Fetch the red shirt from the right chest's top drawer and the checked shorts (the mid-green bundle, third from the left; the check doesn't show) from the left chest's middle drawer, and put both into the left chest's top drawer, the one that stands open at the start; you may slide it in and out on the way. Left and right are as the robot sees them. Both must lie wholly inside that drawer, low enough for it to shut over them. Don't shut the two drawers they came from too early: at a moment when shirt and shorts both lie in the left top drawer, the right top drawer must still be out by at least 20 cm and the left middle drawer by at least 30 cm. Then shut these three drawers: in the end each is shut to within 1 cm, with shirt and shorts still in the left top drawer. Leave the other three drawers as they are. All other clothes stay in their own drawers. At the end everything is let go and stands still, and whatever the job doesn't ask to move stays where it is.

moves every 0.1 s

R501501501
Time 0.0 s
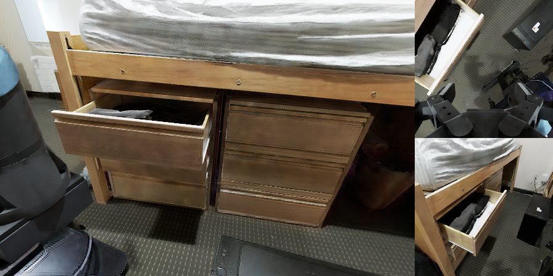C530 R451468394502600499545499411085

R502504504500498502500
R505508509500496504500
R509514515500493506500
R512519520500491508500
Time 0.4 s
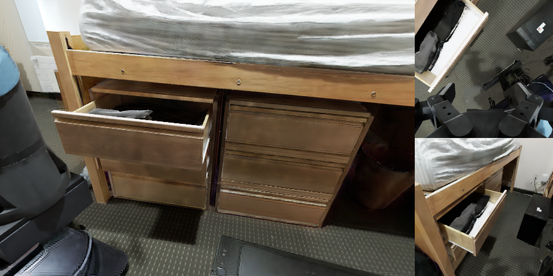C530 R453471397497600500550502414085

R515523524501489510500
R518528526501488512500
R521532529503486513500
R524536531504485515500
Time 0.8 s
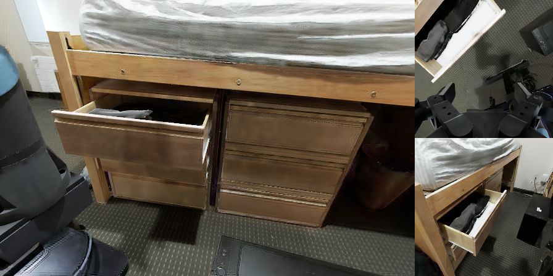C530 R460481407482598501562512423085

R526540533506484516500
R528544533508484517500
R530547532510484517500
R532550532512485517500
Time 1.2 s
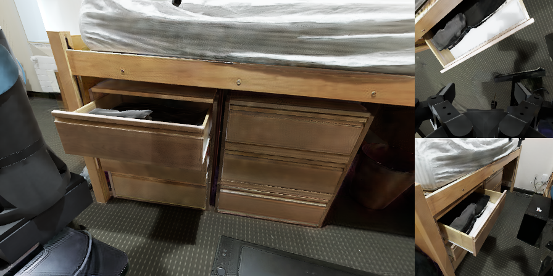C530 R470496418462592507572534439085

R533553531514485517500
R534556529516486517500
R535558526519487516500
R535560524520489515500
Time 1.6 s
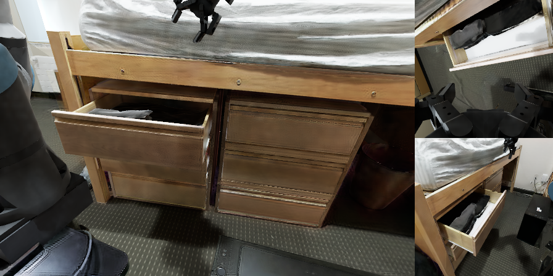C530 R483516428443580517572559462085

R535561522522491513500
R534562519522493512500
R533562515524494511500
R531562512524496510500
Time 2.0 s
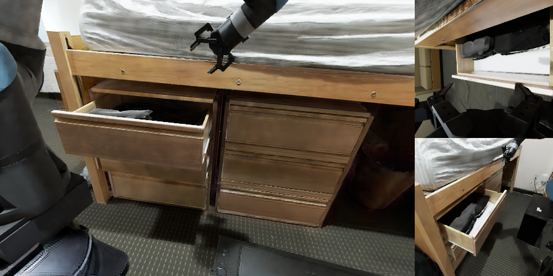C530 R495537435431565533565575488085

R530561509524498508500
R529559507523500506500
R527557505522501504500
R525555503521502503500
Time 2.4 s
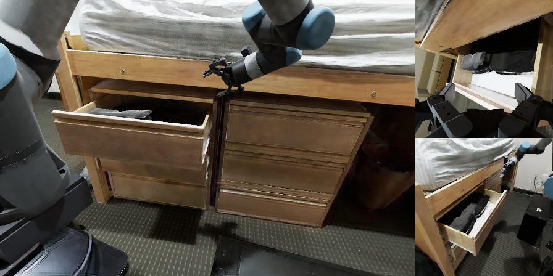C530 R506558437428549549561579512085

R522552501520503502500
R519548499518504501500
R516543498516504500500
R514538497514504500500
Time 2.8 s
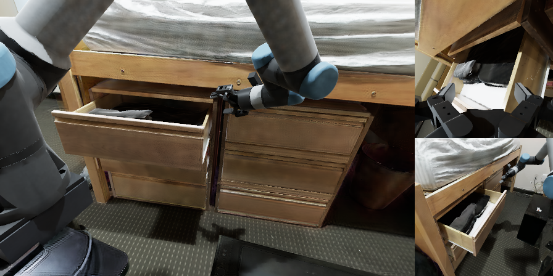C530 R513574437430536562562574526085

R511533497512504500500
R508527497509504500500
R505520498506503500500
R502513498504502500500
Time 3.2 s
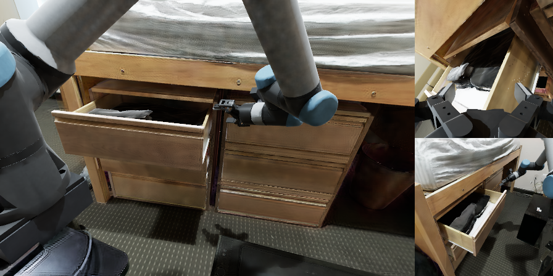C530 R516583436433530568564570532085

R500507498
R499503498
R499502499
R499502499
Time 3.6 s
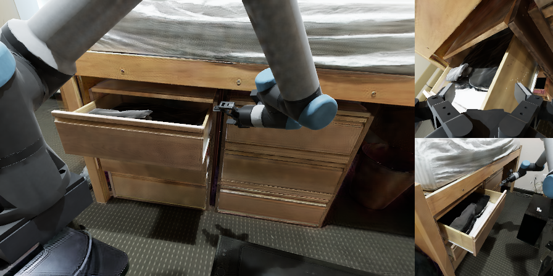C530 R516583436434529569564570532085

R499502499
hold
hold
R501504502501499499500
R505515509504497496500
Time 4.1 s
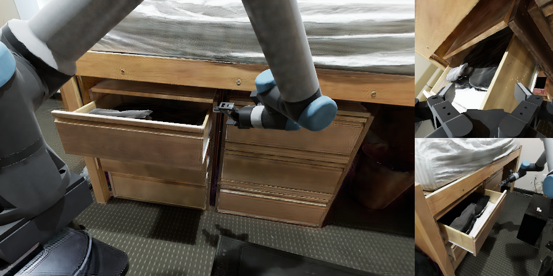C530 R516585436433529569564569533085

R510531518509493492500
R512548527514490489500
R511562534518487486500
R506574538520486484500
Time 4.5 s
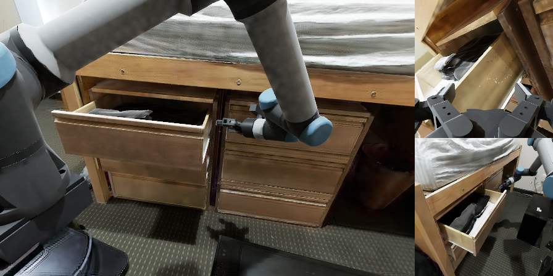C530 R521602445429528565568552552085

R500583539522485483500
R493586537523485483500
R486586534523485484500
R479580529521486486500
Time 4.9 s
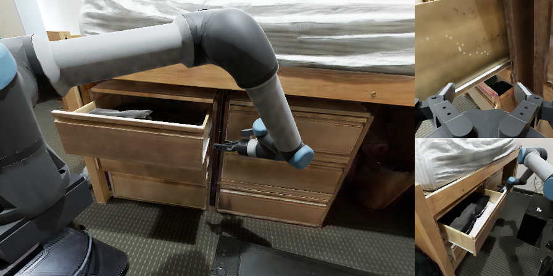C530 R519633458424527559564520574085

R477570523518488488500
R479554517515491491500
R485534510510495495500
R492515505504498498500
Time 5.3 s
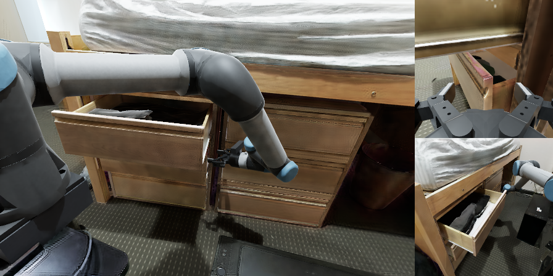C530 R513651463421526556558501582085

R497504502
R499500502
R500499502
R499499502
R499499502
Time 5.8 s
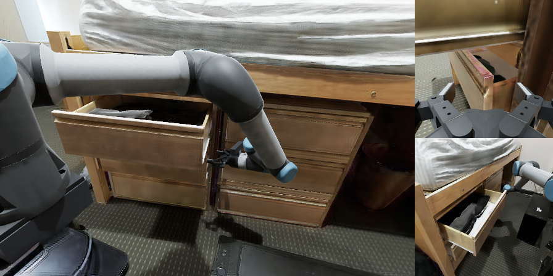C530 R512652463421526556558501582085

hold
hold
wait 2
R495500502
R489500504
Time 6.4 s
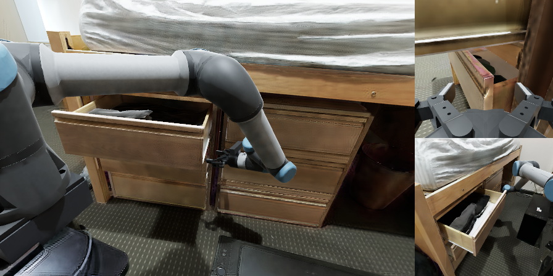C530 R511652464421526556558501582085

R485501505
R485501505
R485501505
R489500504
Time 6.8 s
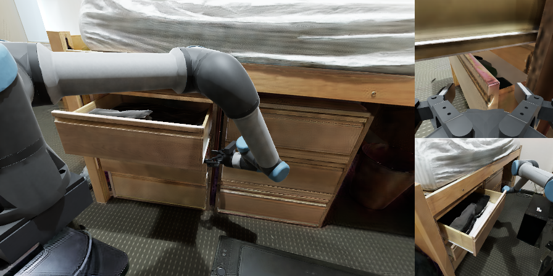C530 R506653466421526556558501582085

R489500504
R488500504
R484500505
R484500505
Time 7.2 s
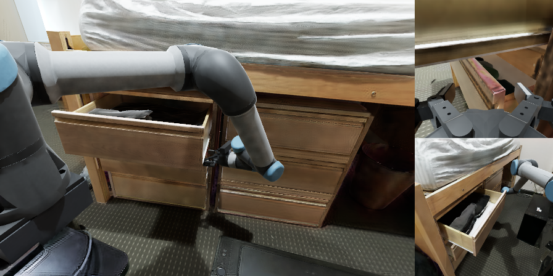C530 R501653467421526556558501582085

R484501505
R489500504
R494499496
R498498489
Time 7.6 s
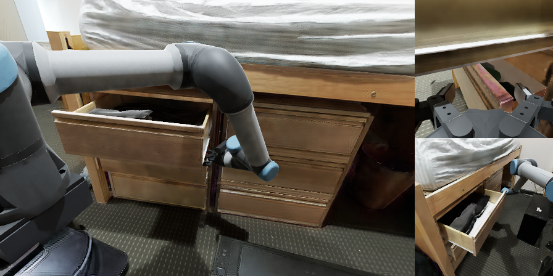C530 R497654468421526555558501582085

R498499484
R499499484
R499499483
R499499482
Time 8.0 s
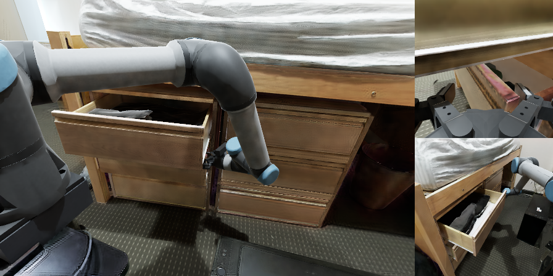C530 R496653462421526556558501582085

R499499482
R499499482
R500499487
R500499487
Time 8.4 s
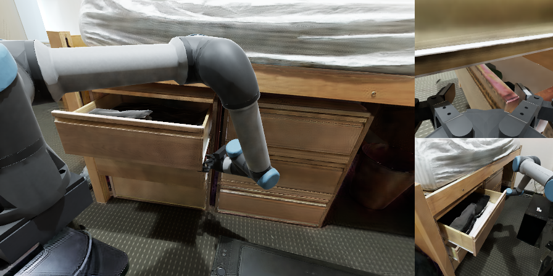C530 R495653457421526555558501582085

R500499486
R500499482
R500499482
R500499482
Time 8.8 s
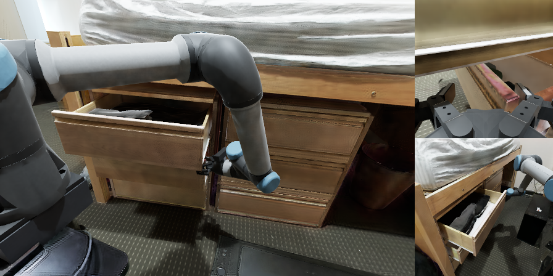C530 R494653452421526555558501582085

R499499482
R499499482
R499499482
R500499487
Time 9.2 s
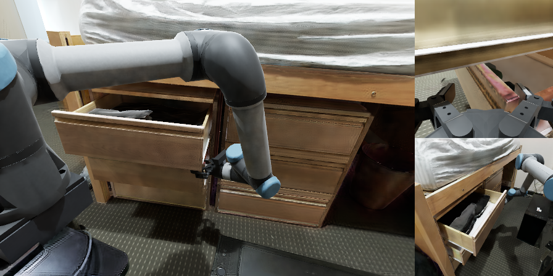C530 R493653446421526555558501582085

R500499487
R500499486
R499499482
R499499482
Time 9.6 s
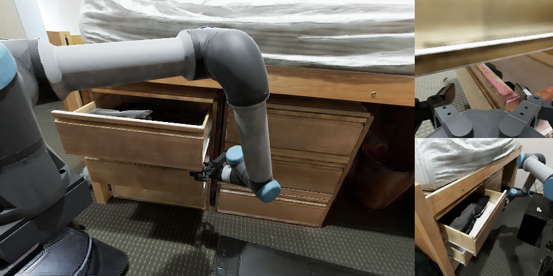C530 R492653441421526555558501582085

R499499482
R499499482
R499499482
R499499482
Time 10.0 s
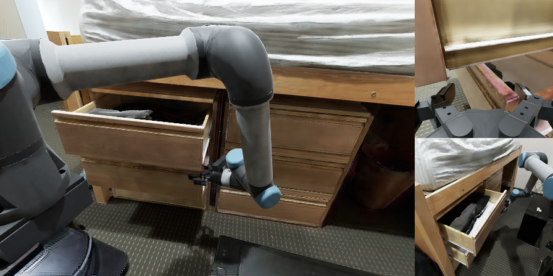C530 R491653435421526555558501582085

R500499487
R500500487
R500500486
R499499482
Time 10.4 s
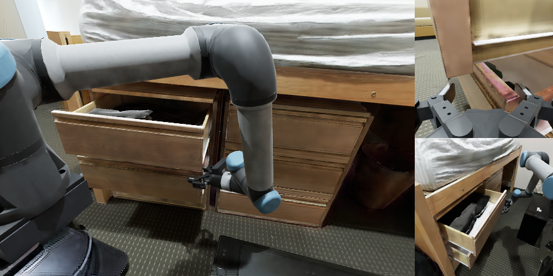C530 R490654430421526555558501582085

R499499482
R499499482
R500499482
R499499482
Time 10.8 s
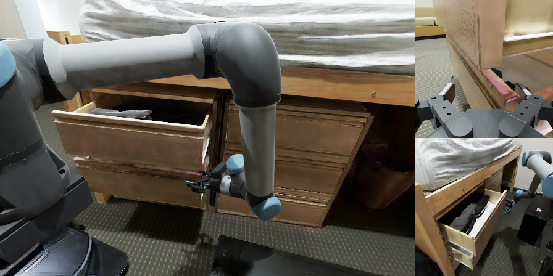C530 R489653424421526555558501582085

R499499482
R500499488
R500499487
R500499486
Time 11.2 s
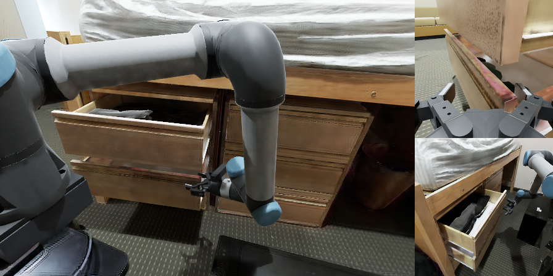C530 R489653420421526555558501582085

R499499482
R499499482
R499499482500500499500
R499499482
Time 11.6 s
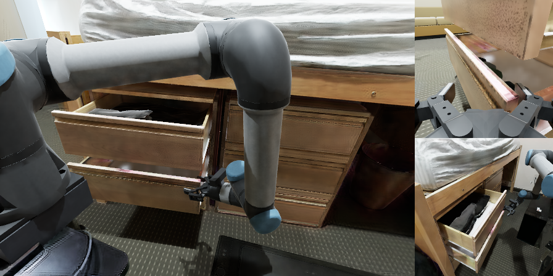C530 R488653414421526555558500582085

R499499483
R499499483500500499500
R499499487
R499499487499500498500
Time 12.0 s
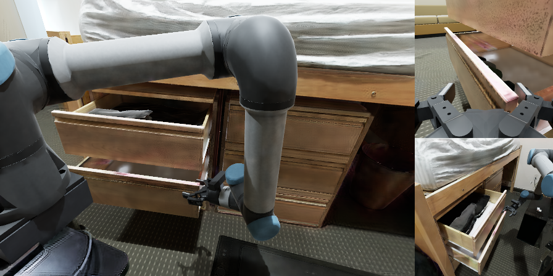C530 R487653409421527555557500582085

R499500486498500497500
R499500482498500496500
R499499482498500497500
R499499482498500497500
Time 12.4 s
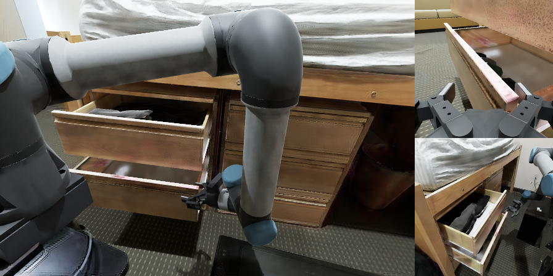C530 R486654403422532554557500582085

R499499483498500497500
R499500482498500496500
R499499483498500497500
R500499487
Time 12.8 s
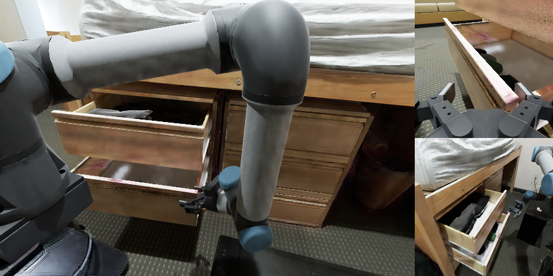C530 R485654398423536553557500582085

R500499489498501498500
R500500489498501497500
R499499487498500496500
R500499488498500496500
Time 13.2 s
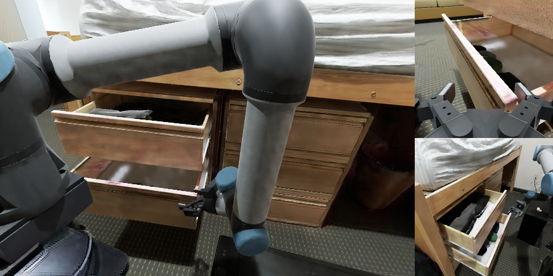C530 R484654394425540552557500582085

R499499489498500497500
R500500491498501498500
R500500491499500498500
R500499492499500498500
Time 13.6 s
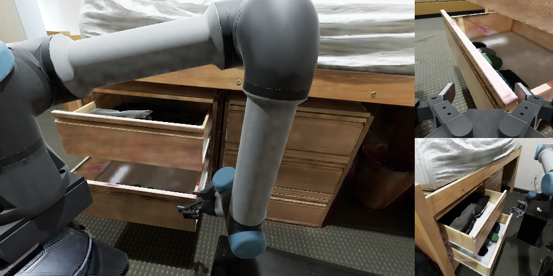C530 R484654391426543552557500582085

R500499492499500498500
R500499494499500498500
R500499494
R500499495499500498500
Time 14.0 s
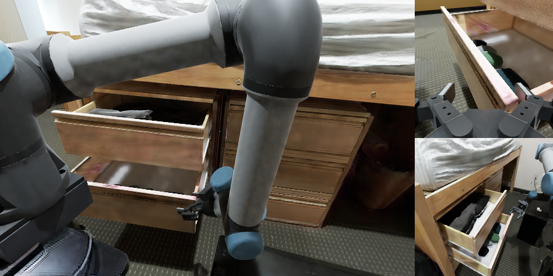C530 R484654389427545551557500582085

R500499495
R500500495
R500499495499501499500
R500499496
